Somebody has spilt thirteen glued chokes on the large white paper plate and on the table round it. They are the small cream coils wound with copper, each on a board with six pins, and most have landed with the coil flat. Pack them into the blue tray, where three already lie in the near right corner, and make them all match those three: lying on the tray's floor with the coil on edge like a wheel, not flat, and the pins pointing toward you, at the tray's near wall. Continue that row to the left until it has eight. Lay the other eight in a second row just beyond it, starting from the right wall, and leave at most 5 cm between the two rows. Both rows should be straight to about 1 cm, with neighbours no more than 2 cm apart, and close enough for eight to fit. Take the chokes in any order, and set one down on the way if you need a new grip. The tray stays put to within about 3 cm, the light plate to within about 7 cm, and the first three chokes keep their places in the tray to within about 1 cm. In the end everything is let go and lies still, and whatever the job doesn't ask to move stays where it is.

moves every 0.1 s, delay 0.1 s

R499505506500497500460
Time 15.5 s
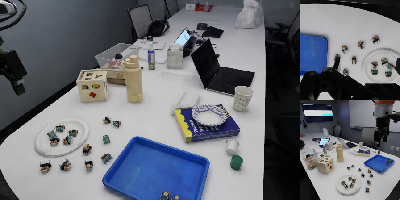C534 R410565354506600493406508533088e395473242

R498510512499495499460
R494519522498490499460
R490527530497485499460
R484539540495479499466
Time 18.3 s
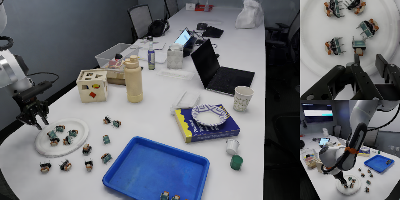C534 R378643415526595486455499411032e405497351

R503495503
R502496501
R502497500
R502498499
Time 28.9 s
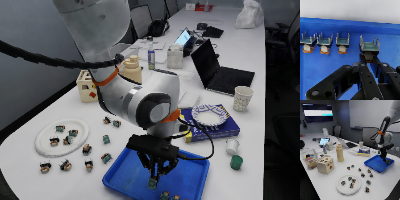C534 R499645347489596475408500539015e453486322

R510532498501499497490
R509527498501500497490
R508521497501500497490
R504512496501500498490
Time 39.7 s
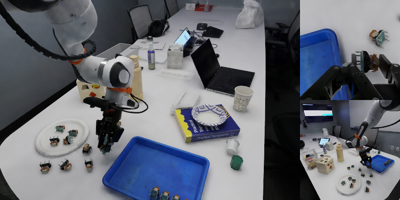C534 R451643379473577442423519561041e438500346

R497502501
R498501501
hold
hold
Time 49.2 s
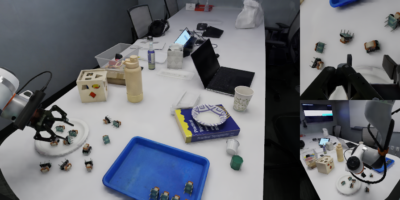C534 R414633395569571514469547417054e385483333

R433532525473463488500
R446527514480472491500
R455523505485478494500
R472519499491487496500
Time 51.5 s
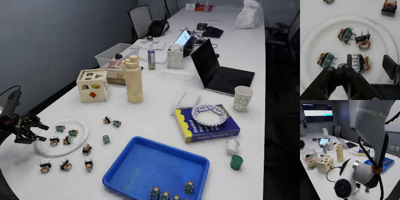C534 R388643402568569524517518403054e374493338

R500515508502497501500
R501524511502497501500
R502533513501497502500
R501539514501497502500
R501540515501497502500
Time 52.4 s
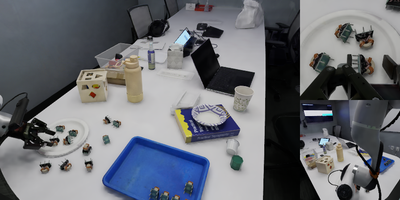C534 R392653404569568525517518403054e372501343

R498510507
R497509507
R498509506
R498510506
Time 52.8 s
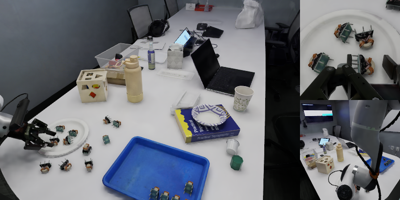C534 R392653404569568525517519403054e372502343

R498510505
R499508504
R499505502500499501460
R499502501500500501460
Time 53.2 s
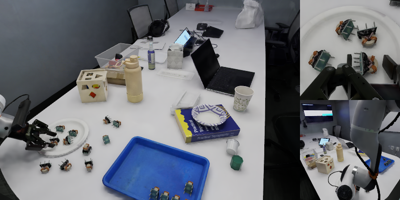C534 R391655405568569526518518403052e372503344

R499500500500500500460
R499498500500500500460
R500499499500500500460
R500499499500500500460
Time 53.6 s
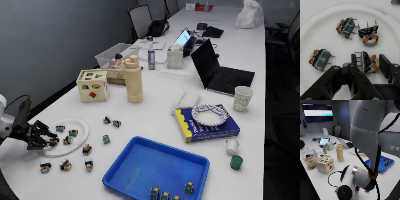C534 R391656406567569526518519403041e372503344

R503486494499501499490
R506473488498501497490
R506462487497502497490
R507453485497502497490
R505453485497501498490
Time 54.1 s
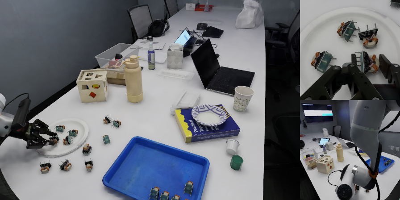C534 R392653406568569526518519403041e373501343

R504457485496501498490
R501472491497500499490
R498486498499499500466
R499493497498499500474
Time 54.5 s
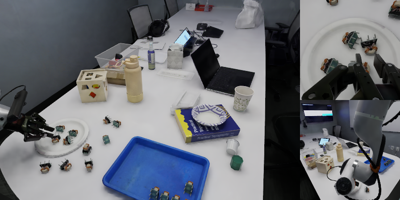C534 R391644406567569527518520404019e375495340

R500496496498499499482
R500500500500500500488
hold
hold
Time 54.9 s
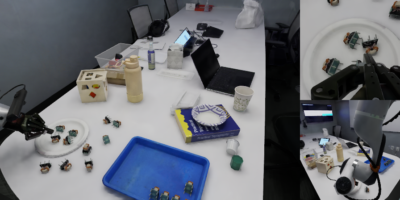C534 R391644406567569527518520404001e375494340

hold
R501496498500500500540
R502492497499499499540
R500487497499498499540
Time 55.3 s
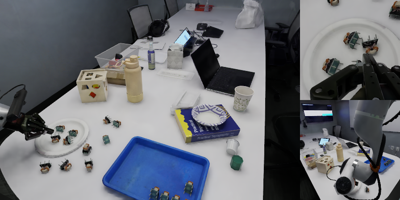C534 R391644406567569527518520404007e375494340

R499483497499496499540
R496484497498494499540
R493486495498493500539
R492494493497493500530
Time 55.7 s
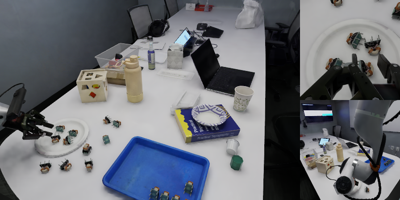C534 R390642408566569530521521404048e375494339

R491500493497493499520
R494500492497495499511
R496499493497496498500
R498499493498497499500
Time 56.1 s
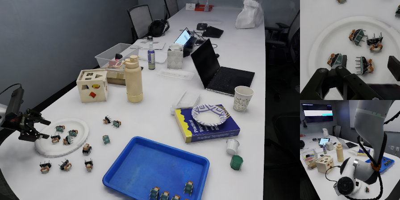C534 R389642408565569532524521405068e375493339

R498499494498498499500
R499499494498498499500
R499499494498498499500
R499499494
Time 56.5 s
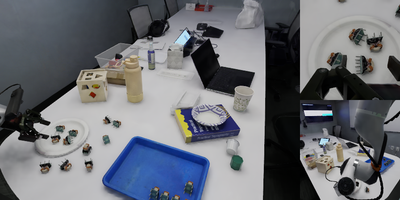C534 R388643407565569532525520405068e375493339

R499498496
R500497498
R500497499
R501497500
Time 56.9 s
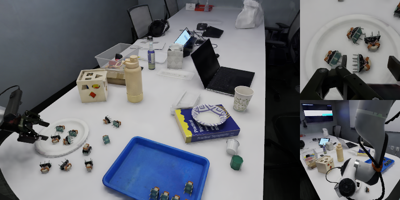C534 R388643406565569532527519405068e374493338

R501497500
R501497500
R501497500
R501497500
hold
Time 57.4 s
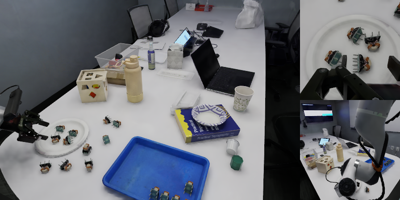C534 R388642406565569532527519406068e375493338

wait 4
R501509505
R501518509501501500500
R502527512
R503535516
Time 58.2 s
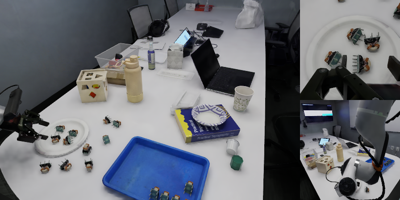C534 R388643406565569532527518405068e374494339

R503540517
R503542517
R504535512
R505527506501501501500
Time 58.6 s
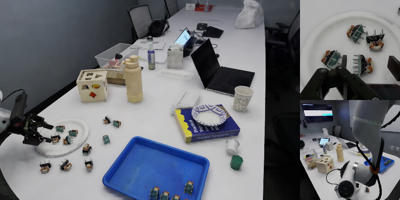C534 R390649408565569531527517405068e373498342

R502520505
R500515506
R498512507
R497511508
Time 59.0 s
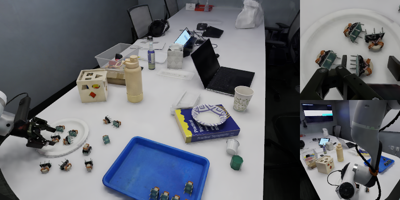C534 R392653408566569530527516405068e373501343

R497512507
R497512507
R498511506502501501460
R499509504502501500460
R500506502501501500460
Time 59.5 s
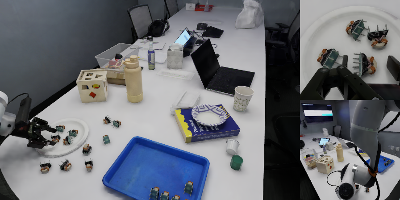C534 R391655409565569531526517405061e372503344

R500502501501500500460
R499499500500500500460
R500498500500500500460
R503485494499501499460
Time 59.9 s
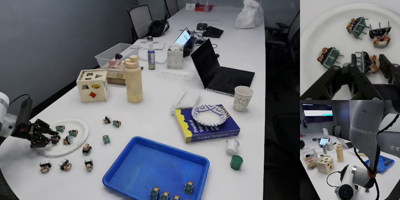C534 R391656410565569531526518405041e372504345

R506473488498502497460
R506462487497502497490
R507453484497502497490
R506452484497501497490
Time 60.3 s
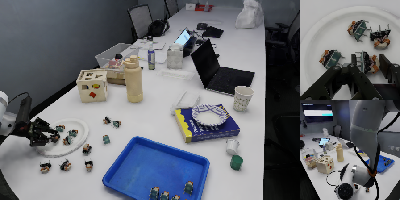C534 R391653410566569531525519405041e373502344

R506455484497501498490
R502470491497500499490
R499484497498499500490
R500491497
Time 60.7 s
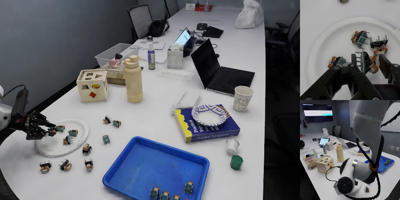C534 R391644411565569532526520405041e375496341

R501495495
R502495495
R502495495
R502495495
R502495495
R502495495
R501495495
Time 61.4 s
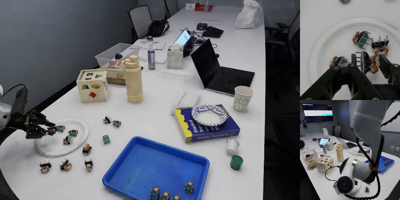C534 R391644411565569532526520406041e375495340

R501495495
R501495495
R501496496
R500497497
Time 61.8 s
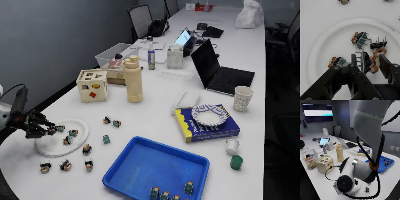C534 R391643410565569531527518405041e376494340

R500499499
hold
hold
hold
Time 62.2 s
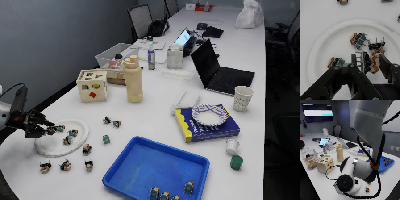C534 R391643409565570531526518405041e376493339

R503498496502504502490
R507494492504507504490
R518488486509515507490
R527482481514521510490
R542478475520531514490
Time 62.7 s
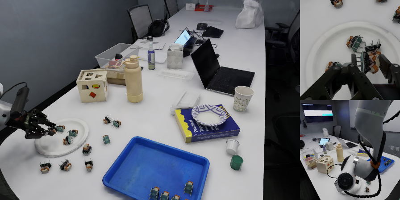C534 R395641407566570528515524404041e379491338

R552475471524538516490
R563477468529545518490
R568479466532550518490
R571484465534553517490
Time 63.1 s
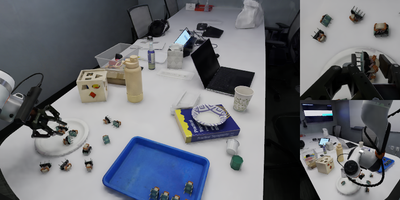C534 R411635400566572520478544413041e385484335

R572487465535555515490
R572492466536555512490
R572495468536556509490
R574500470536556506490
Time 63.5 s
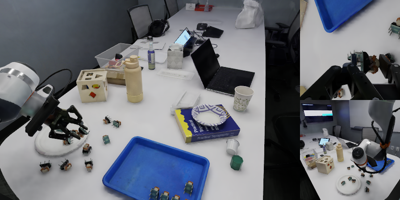C534 R438631387565576505430562466041e396478332

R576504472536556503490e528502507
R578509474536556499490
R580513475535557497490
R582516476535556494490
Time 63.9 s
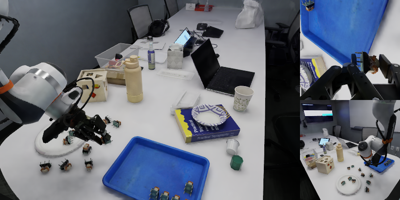C534 R458631377564576493427564525041e404478332

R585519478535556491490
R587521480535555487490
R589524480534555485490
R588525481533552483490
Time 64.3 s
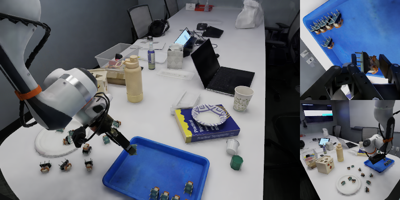C534 R483634366563575480464550579041e411482338

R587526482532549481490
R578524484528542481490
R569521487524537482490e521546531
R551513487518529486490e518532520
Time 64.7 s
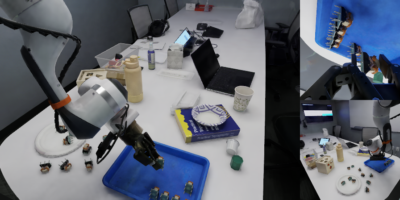C534 R505638356562572469518526595041e418492346

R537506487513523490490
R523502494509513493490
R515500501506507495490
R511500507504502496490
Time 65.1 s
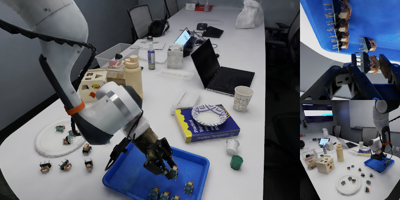C534 R515640349559571462542512590041e423497349

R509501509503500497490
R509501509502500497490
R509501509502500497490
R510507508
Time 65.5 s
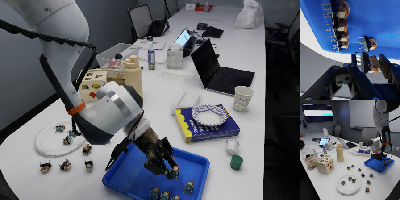C534 R515640350560571463544510589041e423497349

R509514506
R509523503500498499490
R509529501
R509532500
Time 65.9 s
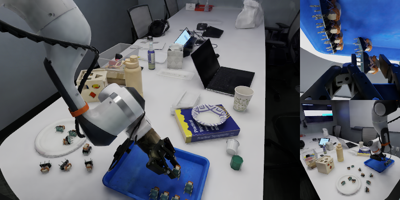C534 R517643352561570463543509590041e423501351

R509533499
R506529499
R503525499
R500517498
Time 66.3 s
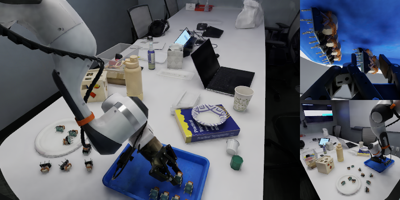C534 R519651350562570463543509590041e424508355

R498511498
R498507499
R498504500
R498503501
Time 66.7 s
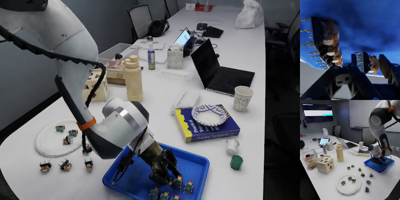C534 R519654349562570463543509590041e424512357

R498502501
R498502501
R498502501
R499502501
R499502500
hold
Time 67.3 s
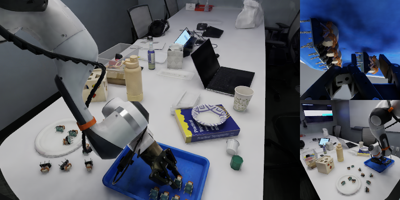C534 R518654350562570464542509590041e424512357

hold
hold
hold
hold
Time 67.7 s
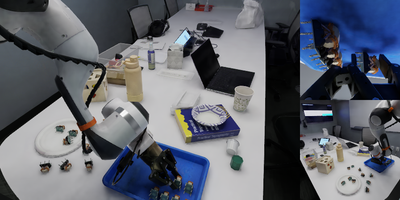C534 R518654350561570464542509590041e424512357

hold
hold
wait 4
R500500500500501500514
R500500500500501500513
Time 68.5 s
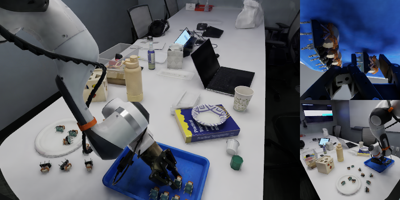C534 R518654350561570464542509590041e424512357

R500499500500501500513
R500499499500501500507
hold
hold
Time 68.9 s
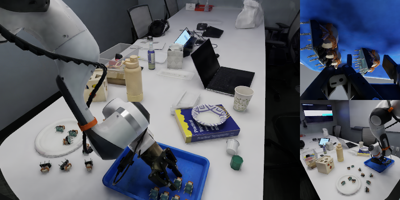C534 R519655350561571464543509590054e425511357

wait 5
R495489499499501500500
R492479498498502501500
R487466501497501502500
R482456503497499504500
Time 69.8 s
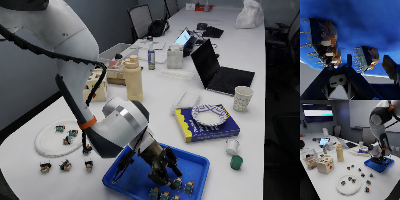C534 R518652351561570463544509589054e424508355

R475452504495492506500
R469451504492486508500
R458457502486476511515
R450463501482468513515
